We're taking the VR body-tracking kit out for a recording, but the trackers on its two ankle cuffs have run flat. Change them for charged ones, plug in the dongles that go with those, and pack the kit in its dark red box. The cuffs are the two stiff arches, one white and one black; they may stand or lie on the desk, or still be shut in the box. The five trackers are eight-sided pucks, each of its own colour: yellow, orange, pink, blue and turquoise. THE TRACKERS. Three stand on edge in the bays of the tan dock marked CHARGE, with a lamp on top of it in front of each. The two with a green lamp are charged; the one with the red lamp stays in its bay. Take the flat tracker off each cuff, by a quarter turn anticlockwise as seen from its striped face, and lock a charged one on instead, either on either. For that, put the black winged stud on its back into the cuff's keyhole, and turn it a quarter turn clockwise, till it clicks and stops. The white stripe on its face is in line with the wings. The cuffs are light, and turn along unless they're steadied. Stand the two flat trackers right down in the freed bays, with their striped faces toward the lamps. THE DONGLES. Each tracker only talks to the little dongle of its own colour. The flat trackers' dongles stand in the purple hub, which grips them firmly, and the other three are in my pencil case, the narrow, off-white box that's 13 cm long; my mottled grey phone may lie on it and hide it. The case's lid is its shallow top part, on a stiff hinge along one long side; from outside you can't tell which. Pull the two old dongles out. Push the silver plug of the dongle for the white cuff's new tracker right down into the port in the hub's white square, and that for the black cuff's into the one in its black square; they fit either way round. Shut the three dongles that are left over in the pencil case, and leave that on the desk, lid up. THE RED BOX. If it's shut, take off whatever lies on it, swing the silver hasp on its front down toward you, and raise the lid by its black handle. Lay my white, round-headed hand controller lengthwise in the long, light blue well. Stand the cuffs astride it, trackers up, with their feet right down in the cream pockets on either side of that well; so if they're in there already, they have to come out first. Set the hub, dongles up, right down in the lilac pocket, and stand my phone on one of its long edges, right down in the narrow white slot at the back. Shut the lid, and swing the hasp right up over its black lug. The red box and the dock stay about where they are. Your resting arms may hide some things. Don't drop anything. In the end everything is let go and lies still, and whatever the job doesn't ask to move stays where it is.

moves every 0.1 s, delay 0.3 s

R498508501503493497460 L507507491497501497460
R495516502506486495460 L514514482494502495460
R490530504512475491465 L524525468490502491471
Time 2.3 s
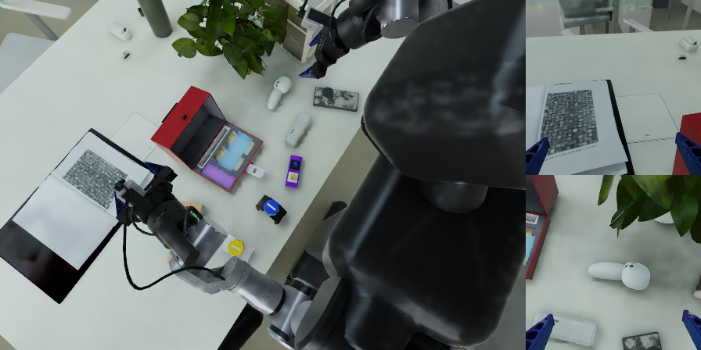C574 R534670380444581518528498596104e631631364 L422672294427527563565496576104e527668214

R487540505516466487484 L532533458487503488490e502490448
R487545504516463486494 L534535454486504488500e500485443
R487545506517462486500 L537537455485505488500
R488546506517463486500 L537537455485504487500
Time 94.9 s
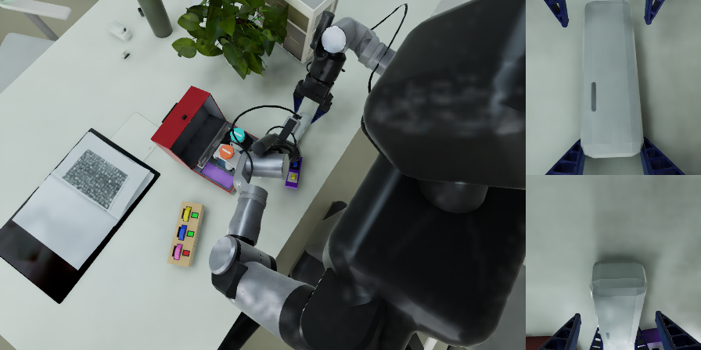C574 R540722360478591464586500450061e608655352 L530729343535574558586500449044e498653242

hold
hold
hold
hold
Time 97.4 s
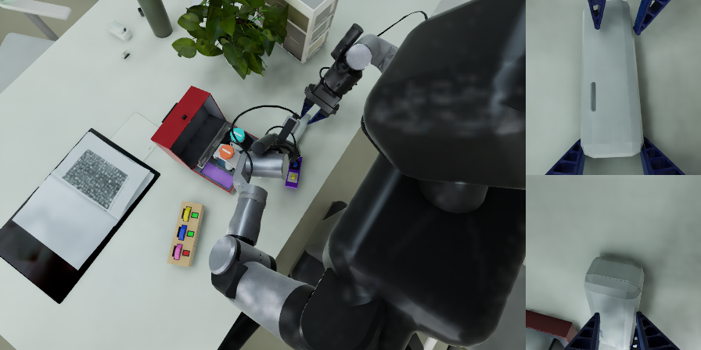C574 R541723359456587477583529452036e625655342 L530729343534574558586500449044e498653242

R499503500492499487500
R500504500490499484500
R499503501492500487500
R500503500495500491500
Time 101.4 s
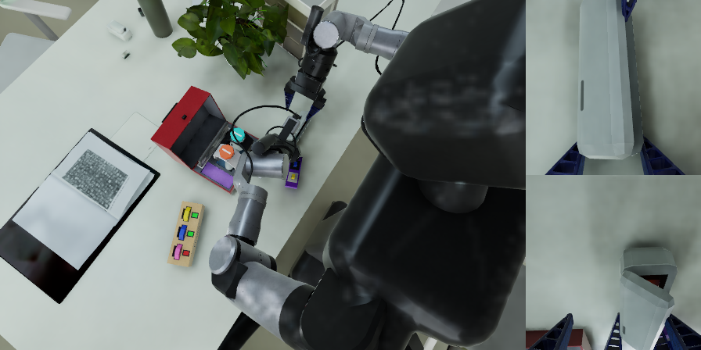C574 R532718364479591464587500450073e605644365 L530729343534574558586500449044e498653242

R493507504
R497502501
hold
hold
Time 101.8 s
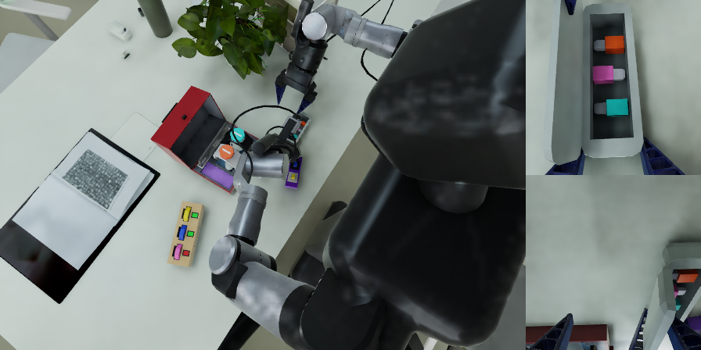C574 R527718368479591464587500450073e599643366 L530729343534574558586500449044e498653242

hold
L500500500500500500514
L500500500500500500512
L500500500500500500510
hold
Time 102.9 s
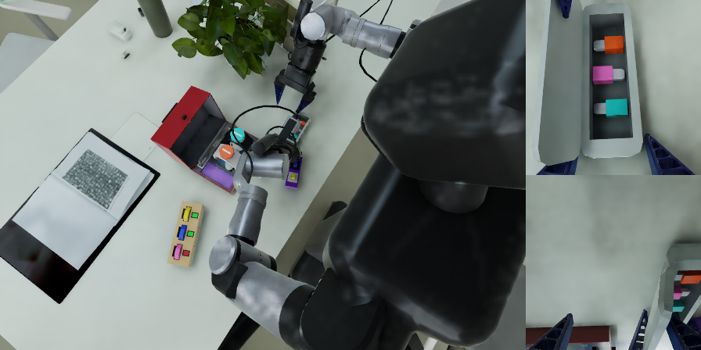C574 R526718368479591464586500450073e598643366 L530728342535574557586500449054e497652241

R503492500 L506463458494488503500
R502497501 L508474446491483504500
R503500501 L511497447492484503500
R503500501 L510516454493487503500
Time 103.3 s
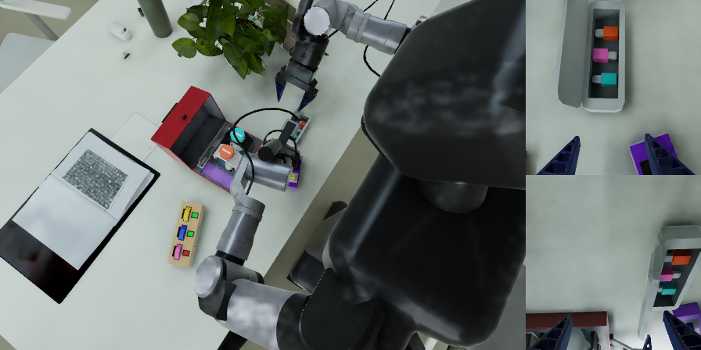C574 R527713367479591464587500450073e600642367 L528716331527578556591499458054e492651231

R502500501 L506522466494491501500
L504516482497495500500
L500508493
L501503497
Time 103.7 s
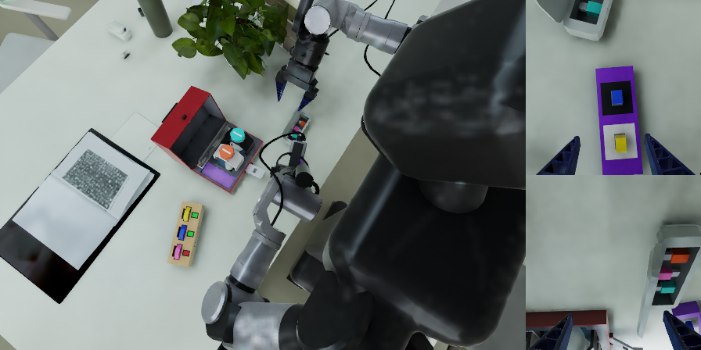C574 R527712367479591464587500450073e600641367 L531718310511586550598500479054e496656219

hold
hold
hold
L499507503
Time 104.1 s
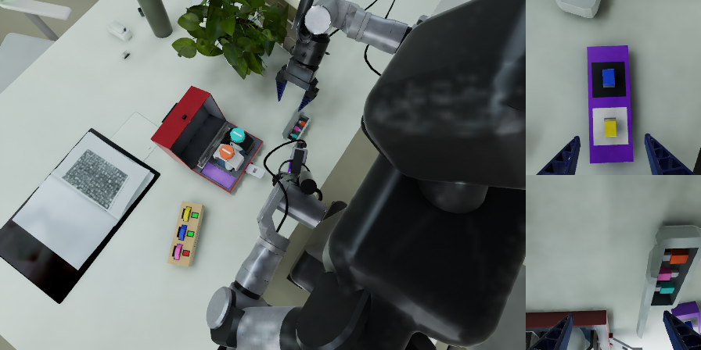C574 R527712367479591464586500450073e600641367 L531720308510587549598500481054e498657217

L500513506
L500517508
L501518509
L500515507
L500512505
L500506503500500500460
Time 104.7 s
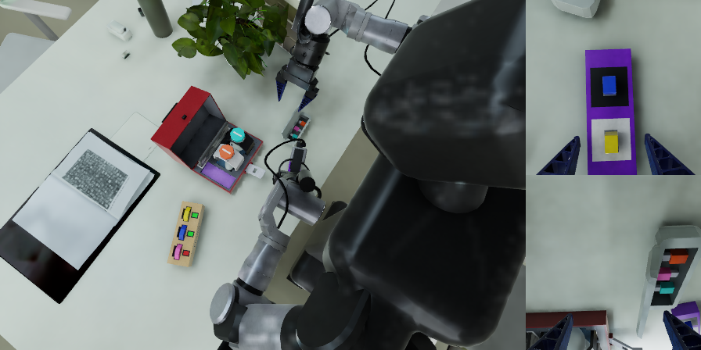C574 R527712367479591464586500450073e600641367 L532725311510587549598500482054e499658219

L500502501500500500460
L500501501500500500460
L500501501500500500462
L499501500500500500461
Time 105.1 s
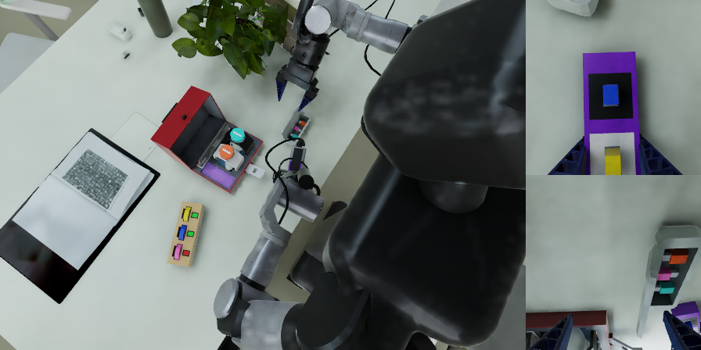C574 R527712367479591464586500450073e600641367 L532729312509587549598500482040e501659220

L499501500500500500461
hold
R498494491499497501460 L499491499500500501490
R497487481498493502460 L498482499500501501490
R493478465498486504461 L489474498507514510490
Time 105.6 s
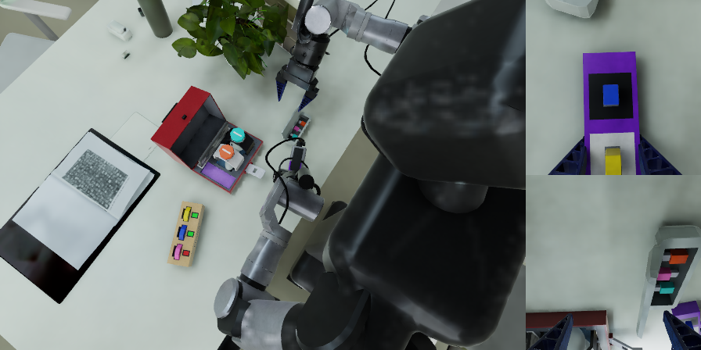C574 R527712367479591464586500450073e600641367 L532729313510587549598499482040e500659220

R490471453497481505480 L478472494512527518490
R487471445496478506492 L475471489513533522490
R487474443496477506500 L473469489515536524490
R488477441496476506500 L474470488515537525490
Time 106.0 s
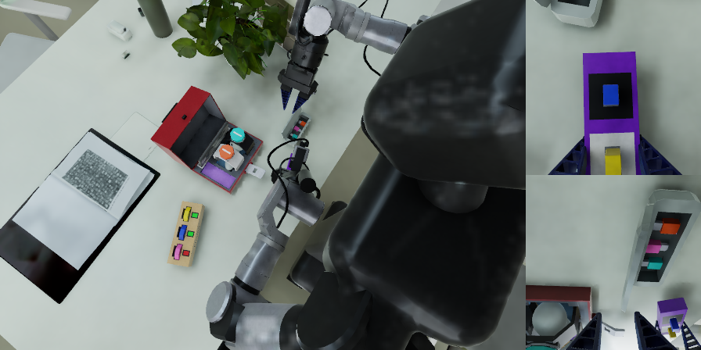C574 R526704354482588457594502466021e599642367 L527721310508584553592515463040e494653216

R487478441497476507500e473496502 L473471488514537525490
R487482440496476507500e469495501 L476473489513534522490
R488486441497475506500 L476475490512530520490e485456477
R489495445497479505500 L484482493508520514490e492470485
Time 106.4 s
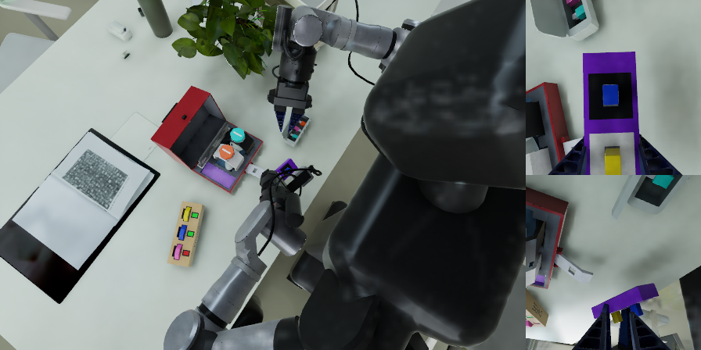C574 R522695333490585448599508494021e591643366 L517710305510576564554550433040e482639206

R491501453497483505500 L490489496505511508490
R496509471498491502500e485499495 L497494499503507504490
R498511484e494497501 L498498500
R500509495
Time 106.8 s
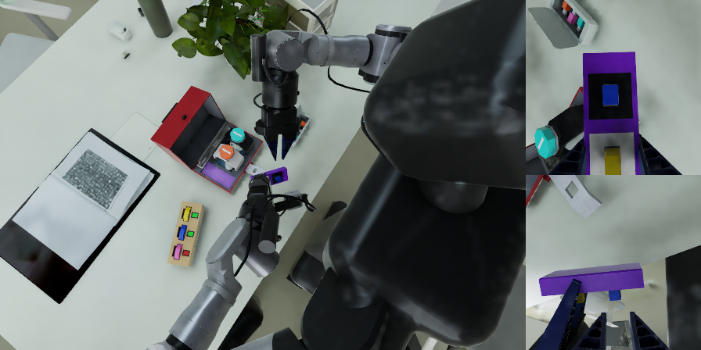C574 R518691310500582442595517525021e579643363 L509702301516570569513568428040e475623198

R500503498
hold
hold
hold
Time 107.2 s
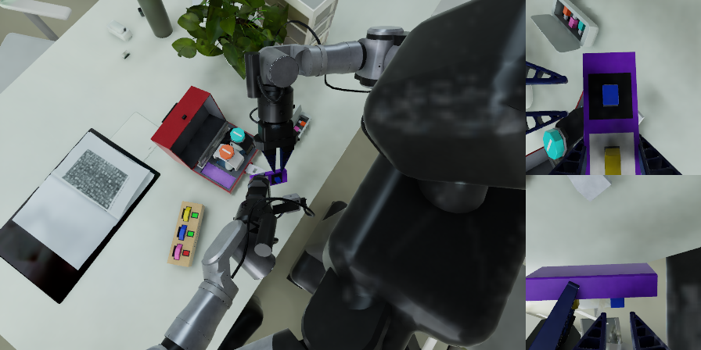C574 R517694304503581441594518529021e576643362 L508701301517569570508570429040e475621198

hold
R500506494499499500500
R501511488499498499500
R502513488
R502512491
R502507495499500500479
R501503498499500500479
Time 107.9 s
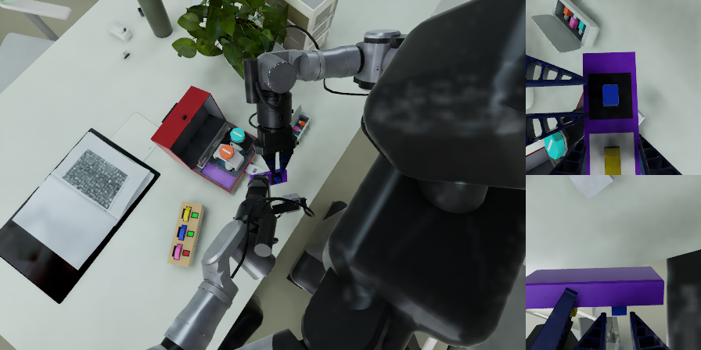C574 R517697301504580441593518531021e575644361 L508701301518569570508570429040e475621198

R500501499500500500489
R500500499500500499489
R500500499500500499489
hold
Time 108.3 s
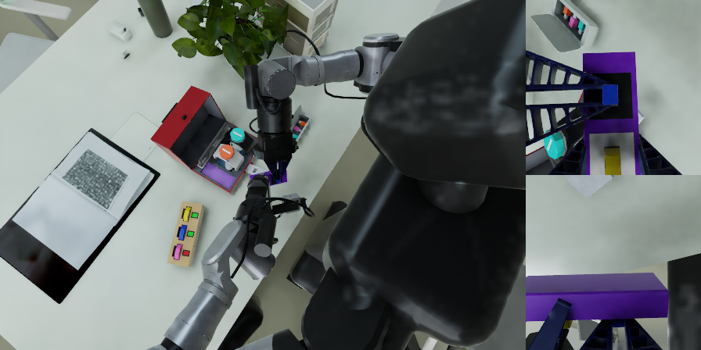C574 R518699299504580440593518531012e575646359 L508701301517569570508570429040e475621198

R501499498
R502497497
R503494494
R505492492
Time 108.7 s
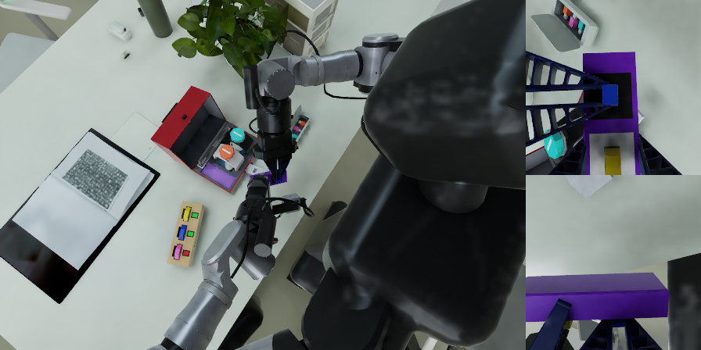C574 R518699299504580440593518531012e575646359 L508701301517569570508570429040e475621198

R504493493
R503495496
R502497499
hold
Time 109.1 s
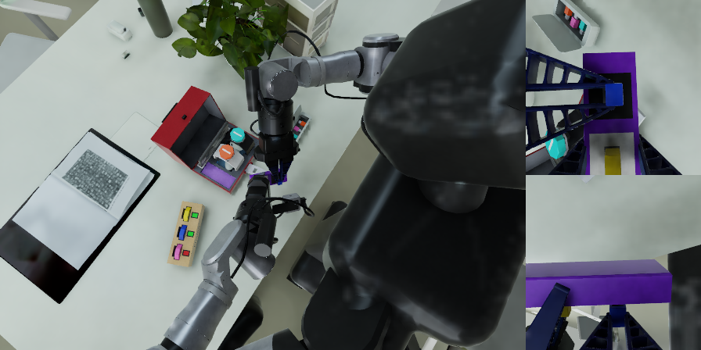C574 R519697297505580440593518531012e575646359 L508701301517569570508570429040e475621198

hold
hold
hold
hold
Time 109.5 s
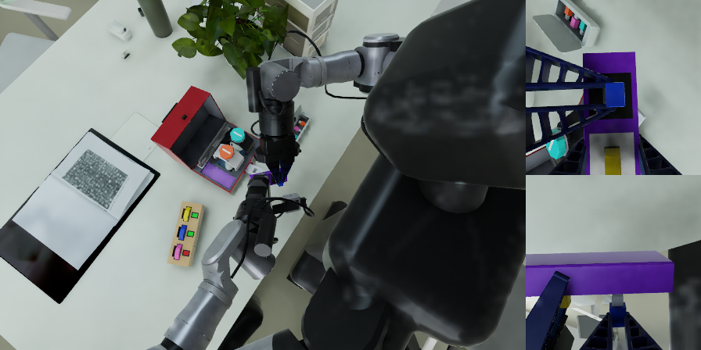C574 R519696296505580440593518531012e575645360 L508701301518569570508570429040e475621198

hold
R505494507504500501490
R511487515508500502490
R521485530517498504490
R530487541524497505490
R533502544525496506490
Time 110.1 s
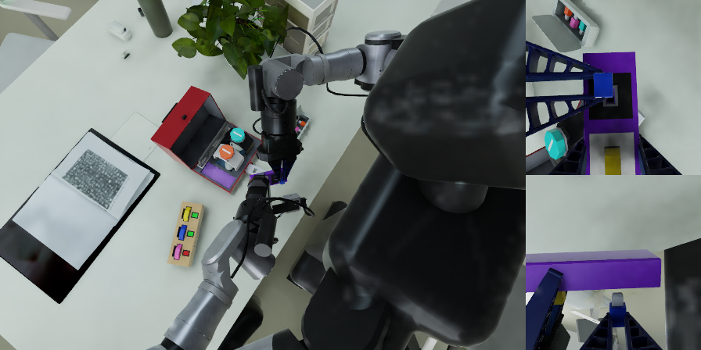C574 R521694298504582444593517531012e577644362 L508701301518569570508570429040e475621198

R533518543525496505490e526475521
R536532538523496503490e526481515
R532537536521496503490
R529544529517497502490
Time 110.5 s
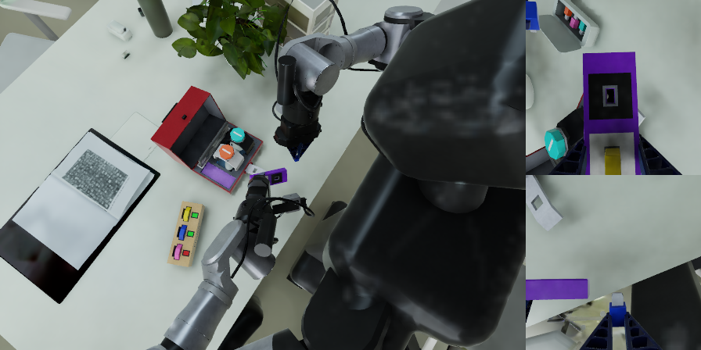C574 R535695319498598479592510539012e587636370 L508701301518569570508570429040e475621198

R525549524515498501490
R522548518512498500490
R519545513509499500490
R511533507504499500490
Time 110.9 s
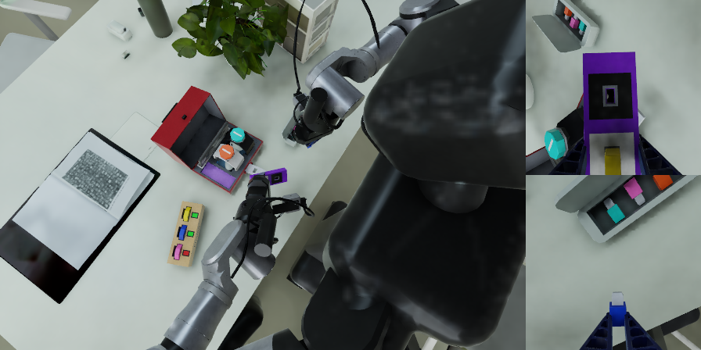C574 R544712334493599508589503545012e596634372 L508701301518569570508570429040e475621198

R507522500
R500510500
R501504499
hold
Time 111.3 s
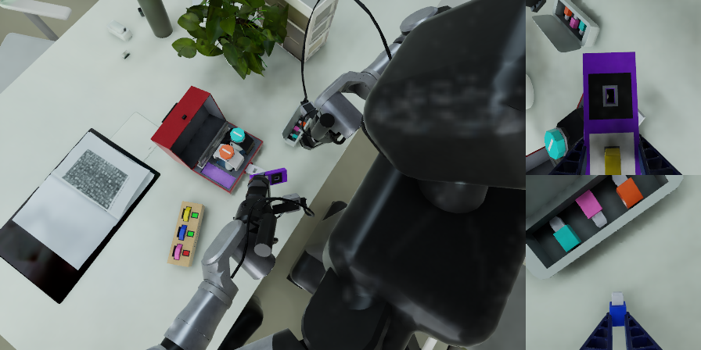C574 R549726338492599515589500546012e601638370 L508701301518569570508570429040e475621198

hold
R500503499
R500505498
R500505498498500499490
R500505498
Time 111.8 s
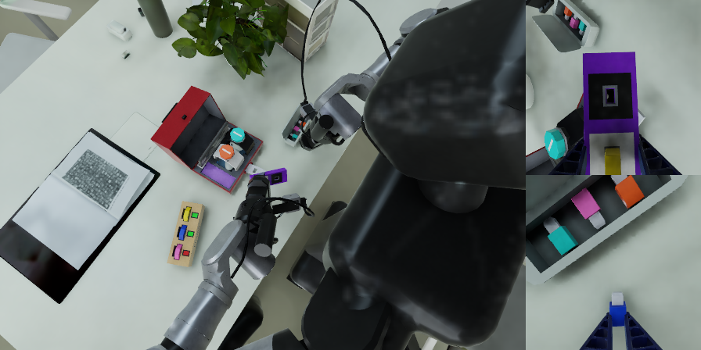C574 R549727338492599515589500546012e601639369 L508701301518569570508570429040e475621198

R499503501
hold
hold
hold
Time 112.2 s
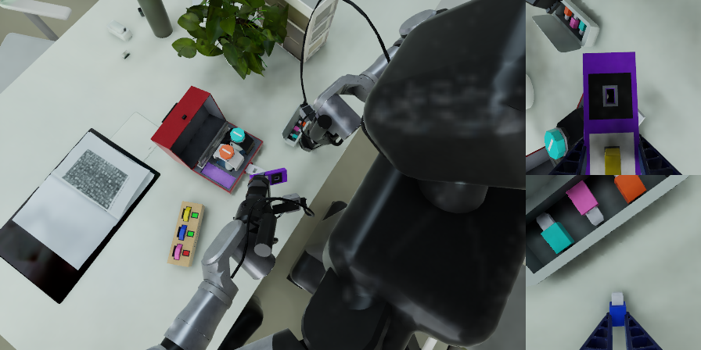C574 R550729337493599513589500546012e601639369 L508701301518569570508570429040e475621198

R499500499500500500514
R499500499500500500510
R500500500500500500506
hold
hold
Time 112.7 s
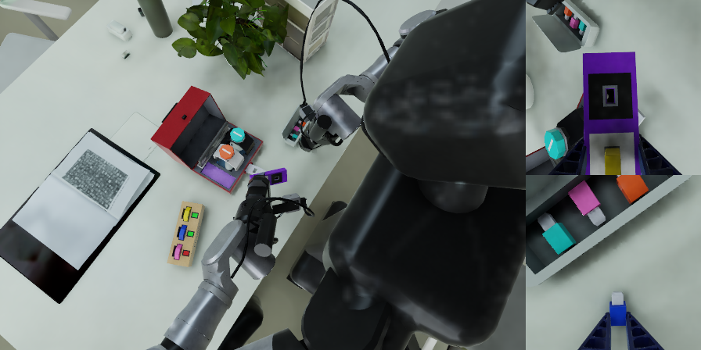C574 R549729337493599513589500546018e601640369 L508701301518569570508570429040e475621198

hold
R499488500500498500500
R498477500500496500500
R476470514501478501500
R458468527501462502500
R456479529502467504500
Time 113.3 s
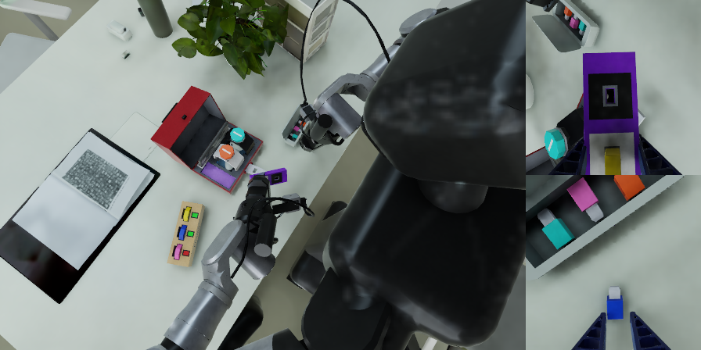C574 R550725337493599513588499548021e599637371 L508701301518569570508570429040e475621198

R467494523502475503500
R485508511501487500500
R495515505e500511495
R500512499e502511495
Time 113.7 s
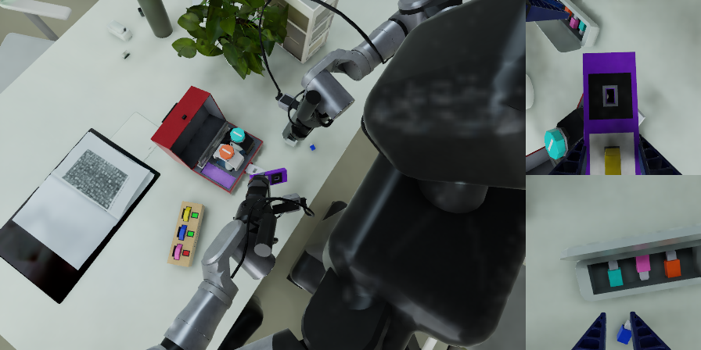C574 R536717345486599509558501582021e594630375 L508701301518569570508570429040e475621198

R502504499
hold
hold
hold
